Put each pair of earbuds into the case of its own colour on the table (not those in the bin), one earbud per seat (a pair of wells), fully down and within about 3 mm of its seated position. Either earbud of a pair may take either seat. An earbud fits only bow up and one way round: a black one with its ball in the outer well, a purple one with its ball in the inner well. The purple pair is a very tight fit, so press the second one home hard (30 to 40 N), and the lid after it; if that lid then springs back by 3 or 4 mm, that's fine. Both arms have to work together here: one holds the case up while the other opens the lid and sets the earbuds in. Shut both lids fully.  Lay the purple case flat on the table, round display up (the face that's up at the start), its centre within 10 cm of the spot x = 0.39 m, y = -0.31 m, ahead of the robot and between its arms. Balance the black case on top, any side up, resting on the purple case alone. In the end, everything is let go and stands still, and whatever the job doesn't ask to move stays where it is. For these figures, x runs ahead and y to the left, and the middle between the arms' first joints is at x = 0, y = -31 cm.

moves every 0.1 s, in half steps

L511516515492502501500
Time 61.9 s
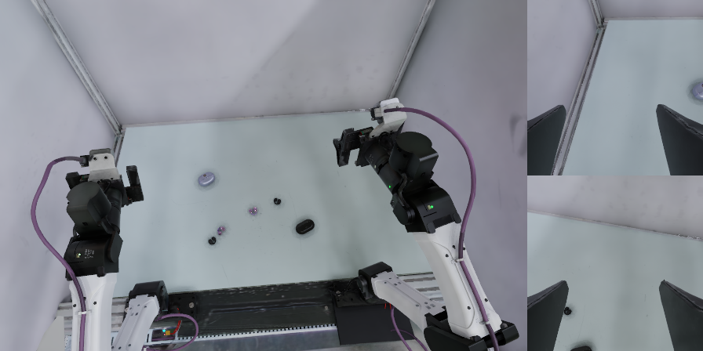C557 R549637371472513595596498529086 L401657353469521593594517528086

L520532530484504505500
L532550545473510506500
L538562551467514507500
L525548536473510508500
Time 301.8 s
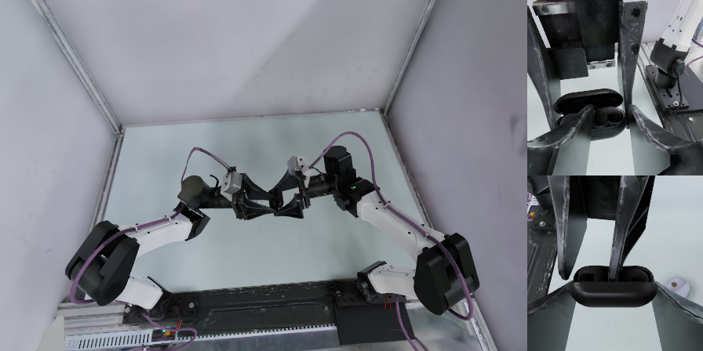C557 R501682349402519490490501600068 L503676345599488495495501400033

L494484503
L494484503
L496484504
L498486502
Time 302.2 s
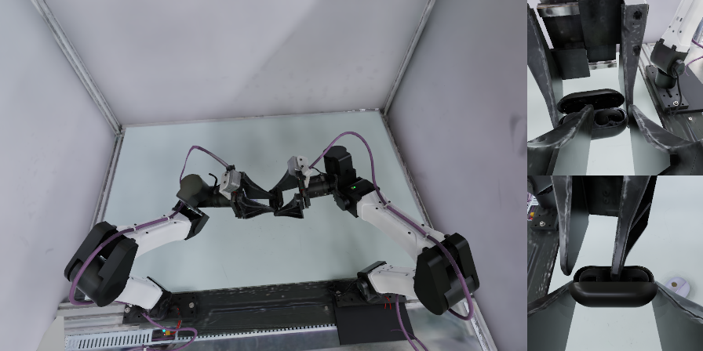C557 R501682349402519490490501600068 L503675345599488495495500400033

L500490500
L500492498
L500494498
L500494498
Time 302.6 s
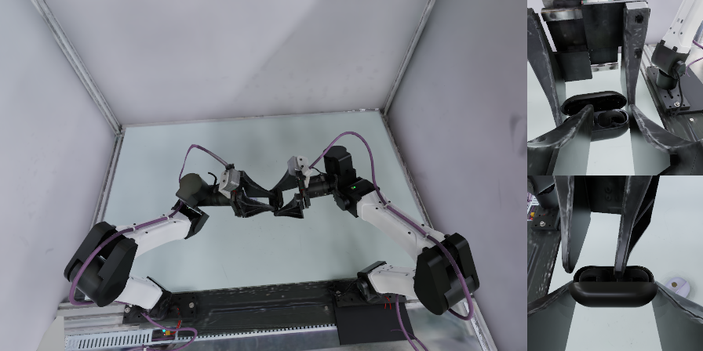C557 R501682349402519490490501599068 L502674346599487496496501400033

L500498496
L502500494
L502502494
R500502504 L502502494
L500502494
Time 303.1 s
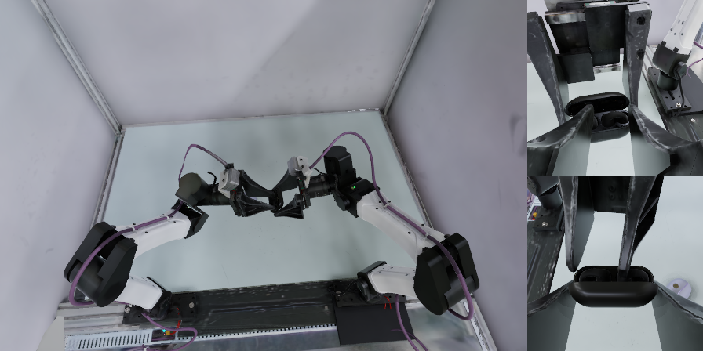C557 R501682348402518489489501599068 L502673346599487496496502400033

L500502494
R500502504 L500504494
R500502506 L500504496
R501502508 L500504496
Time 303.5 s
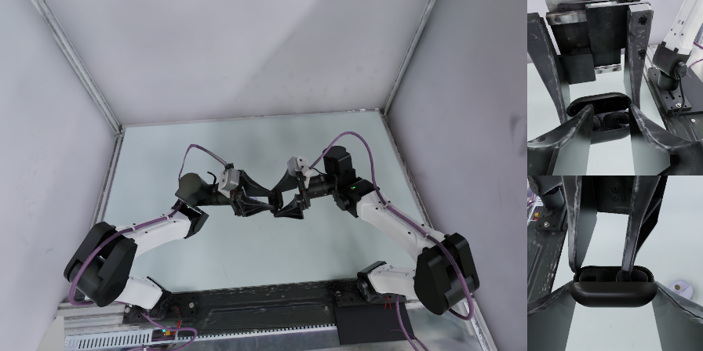C557 R501681348402518488488501599068 L502673346599487496496502400033

R501502508 L500504496
R501502508 L485500493500504500500
R501502508 L469496489502506500500
R502502506 L463506491487504507500
R502502506 L460518495473500512500
R502502506 L468526493456498519500
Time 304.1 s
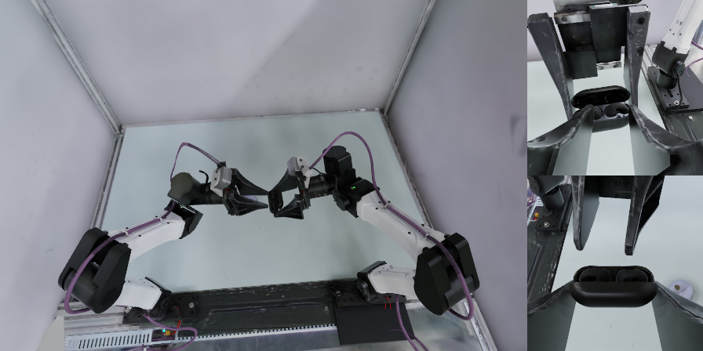C557 R501681348402518488488501599068 L498672346599487497497500400033

R502502506 L475538492444498522500
R502502506 L479538492438498523500
R500502504 L479532492436496523500
L480524494436494523540
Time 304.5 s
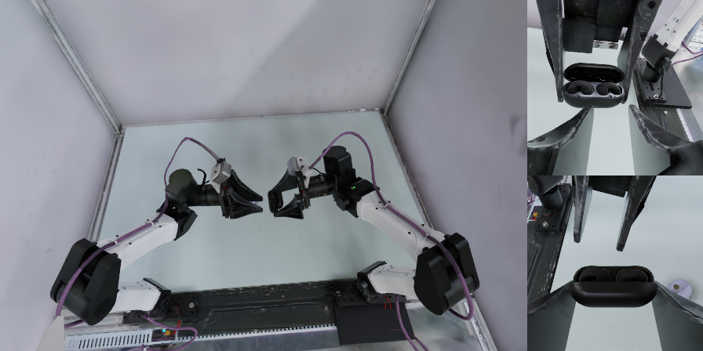C557 R501682348402518489489501599068 L494676345600497502501475403039

L480512496436492521540
L482504501438490519536
L482506503438488519510
L482510503438486519506
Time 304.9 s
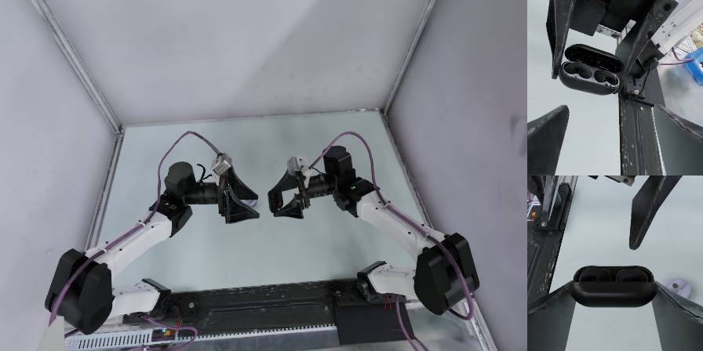C557 R501682348402519489489501599068 L492676345600506506508452413080

L482510501440486519500
L484508501440486519500
L484506501442486517500
L486506503442486517500
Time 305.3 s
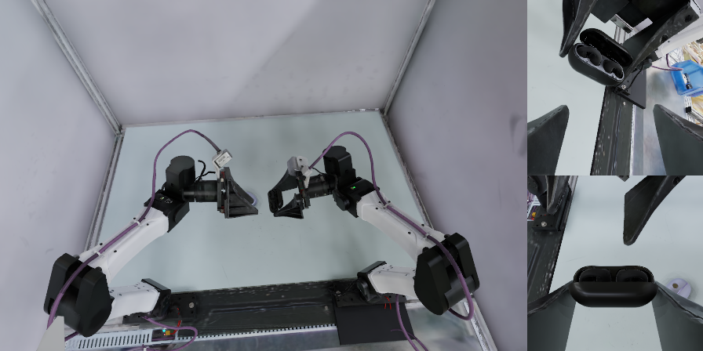C557 R501682348402519490489501599068 L490677345598517511519433429080

L486508503444484518500
L488510505444484518500
L489514507444484518500
L493518507442482519500
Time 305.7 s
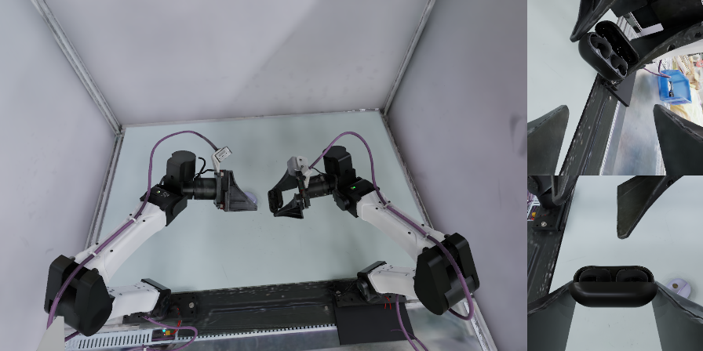C557 R501682348402518490489501599068 L488677346595527513530421447080

L497520510440482519500
L503518508442482519500
L508514505442482519500
L512510503446484518500
